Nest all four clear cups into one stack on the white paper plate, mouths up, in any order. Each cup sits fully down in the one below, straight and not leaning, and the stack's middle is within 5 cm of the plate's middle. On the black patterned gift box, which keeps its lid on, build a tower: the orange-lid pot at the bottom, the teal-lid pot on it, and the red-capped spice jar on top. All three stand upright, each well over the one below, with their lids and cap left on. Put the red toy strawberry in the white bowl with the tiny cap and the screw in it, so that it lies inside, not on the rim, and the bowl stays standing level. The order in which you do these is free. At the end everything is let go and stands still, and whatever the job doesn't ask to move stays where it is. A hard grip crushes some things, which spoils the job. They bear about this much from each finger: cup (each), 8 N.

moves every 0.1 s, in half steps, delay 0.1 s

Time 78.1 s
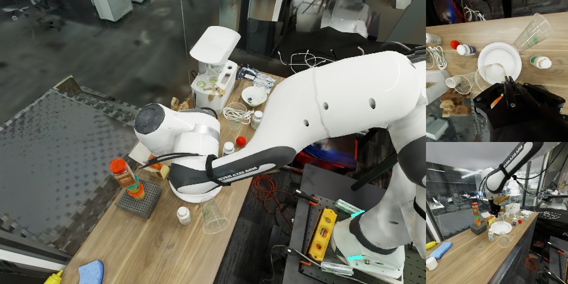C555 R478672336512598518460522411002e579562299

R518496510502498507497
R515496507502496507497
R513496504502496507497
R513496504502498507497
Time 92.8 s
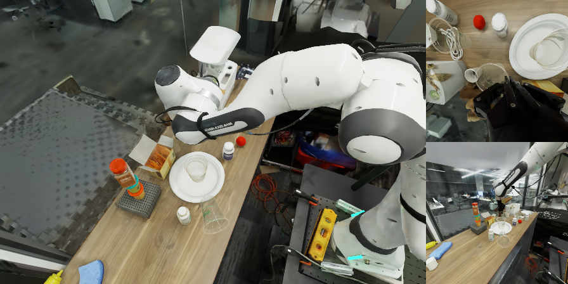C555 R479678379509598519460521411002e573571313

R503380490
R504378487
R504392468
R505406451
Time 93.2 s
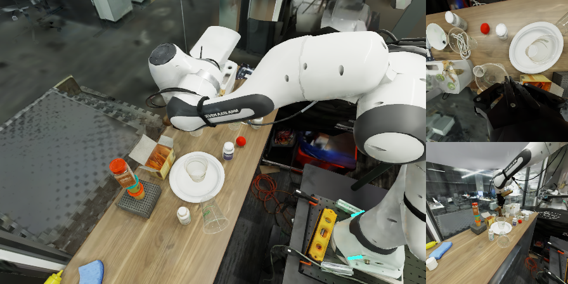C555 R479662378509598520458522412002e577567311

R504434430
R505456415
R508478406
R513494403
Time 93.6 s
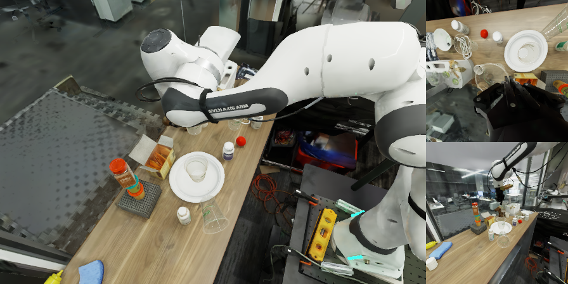C555 R478651370509598520460521411002e580563307

R517500402
R521502404
R522500408
R520500418
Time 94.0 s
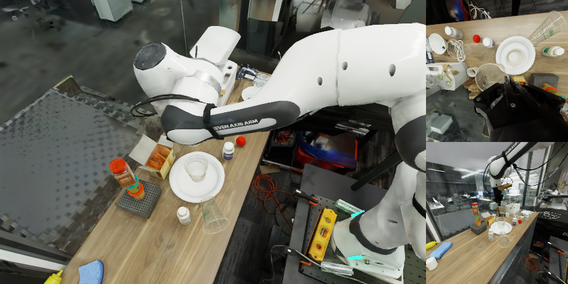C555 R478651357509598519460521411002e582561304

R518498432
R516498444
R515498454
R512500462
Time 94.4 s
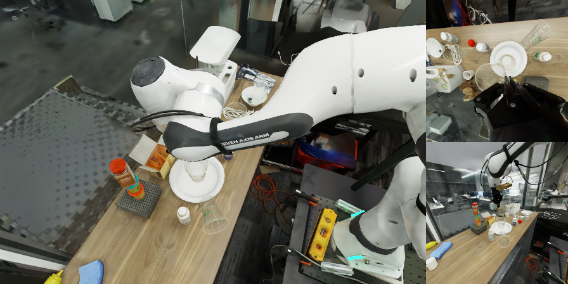C555 R479651346510598519460522411002e585558300

R511500468
R509500471
R507498477
R507498477
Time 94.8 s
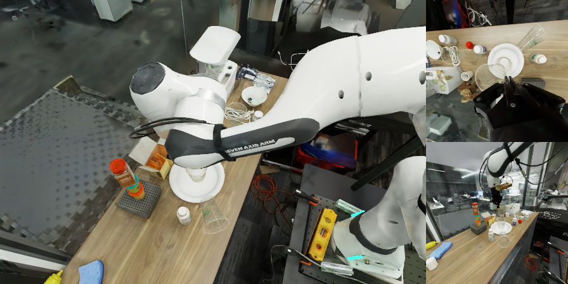C555 R480651342510598519460522411002e586558299

R506498477
R506498477
R506498483
R506498487
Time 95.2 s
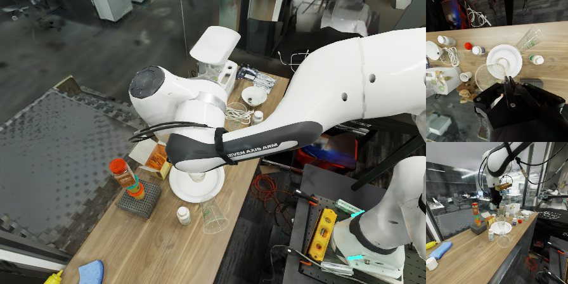C555 R480652339510598519460522411002e587557299

R504498493
R506498494
R504498495
R504498495
R504498495
hold
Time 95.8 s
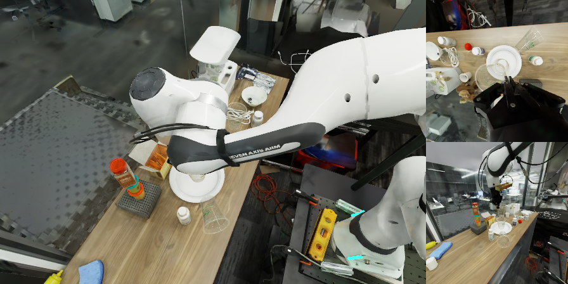C555 R481651338510598519460522411002e588557298

hold
hold
R497502503
R497502503
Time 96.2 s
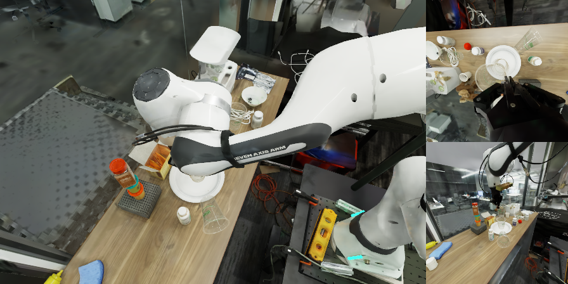C555 R481651337509598519461521411002e589556298

R497502503
hold
hold
hold
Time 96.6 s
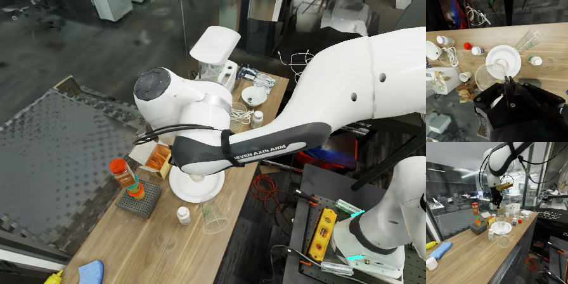C555 R481651338509598519460521411002e589556298

hold
R498518499
R498538499
R498566499
R500588500
R499598502
R499594502
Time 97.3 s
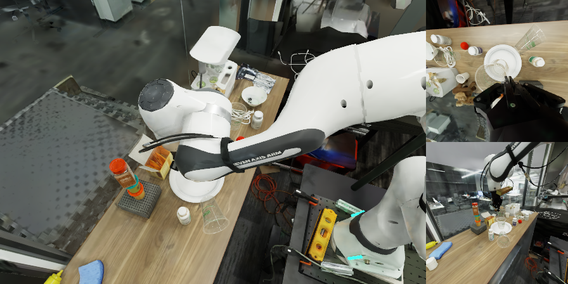C555 R481659337508598519461521410002e588557299

R497574503
R497560503
R497546503
R497540503
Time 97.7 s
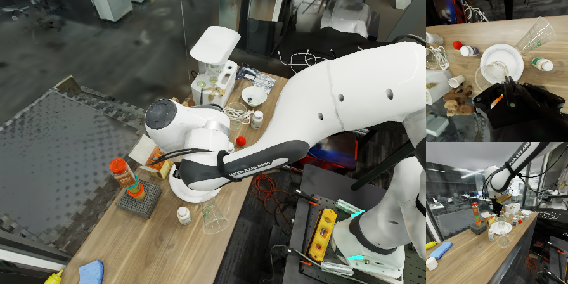C555 R481671337509598519461521410002e584559300

R497534503
R499528504
R499526504
R499524504
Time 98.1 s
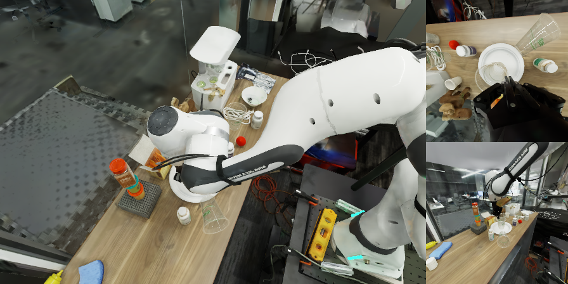C555 R481675337509598519461521410002e582560300

R499524504
R498524506
R498520506
R498516506
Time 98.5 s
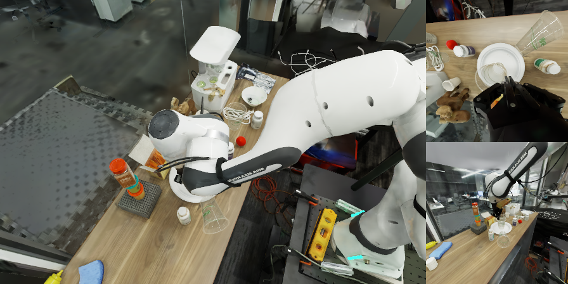C555 R481678337508598519461521410002e581561300

R498510506
R498506506
R498504506
R498504506
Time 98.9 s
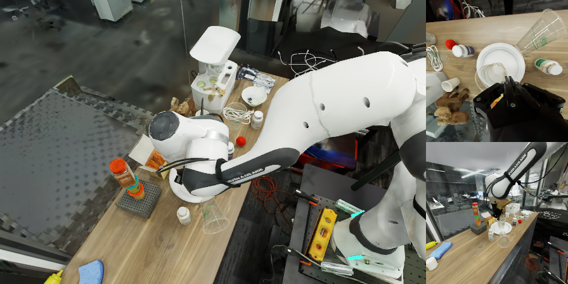C555 R481679337509598519461521410002e581561300

R499504504
R499504504
R497504503
hold
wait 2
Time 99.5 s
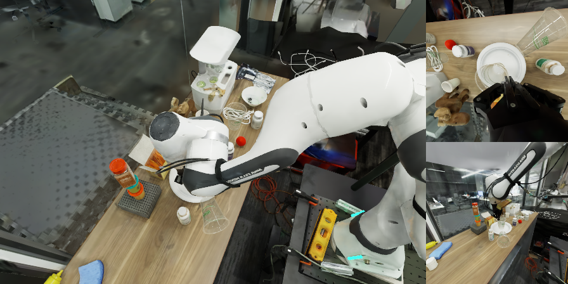C555 R481680338509598519460521411002e580562301

R498496499
R496496499
hold
hold
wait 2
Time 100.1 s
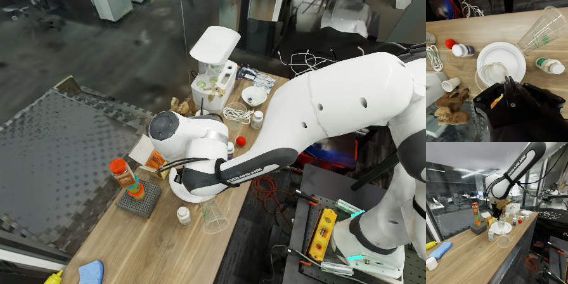C555 R481679338508598519460521411002e580562301

hold
hold
hold
hold
R502500501500500500523
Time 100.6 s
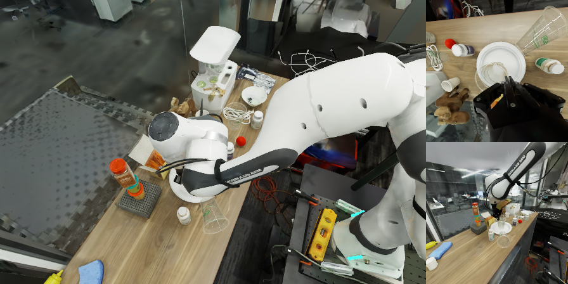C555 R481680338508598519460521411002e580562300

R502500501500500500523
R503500499500500500520
R503498499500500500511
R503482499
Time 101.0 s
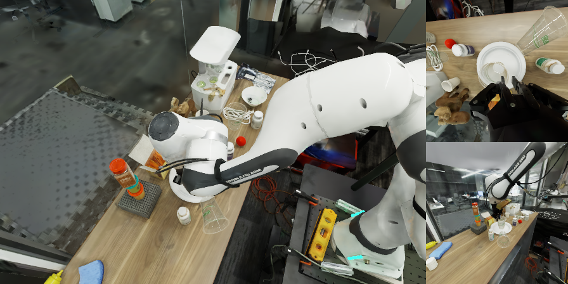C555 R481680338508598519460521411024e580562300

R503464499
R510438509
R521414519
R538424540
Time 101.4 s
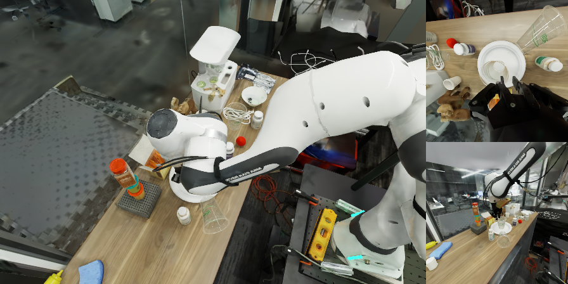C555 R480676339508598520460521411025e581561300

R551444557
R562472569
R569494573495496496500
R571502572494496498500
